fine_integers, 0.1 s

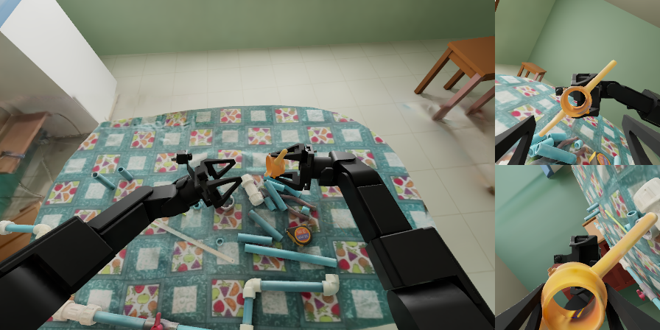R 504 -37 161, 11 99 -7, -53 0 -85, 58. L 481 68 177, 36 -91 18, -83 -23 51, 89. Base. Camera 219 21 654, 50 2 -86, 0 -100 -3
50364,-3687,16129,-15614,5396,3335,5811,48063,6787,17672,14119,-4737,11546,8929,0,0,0

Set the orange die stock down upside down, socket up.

50362,-3682,16152,-15614,5390,3331,1653,48347,5584,17425,14148,-4734,11555,9005,0,0,-4
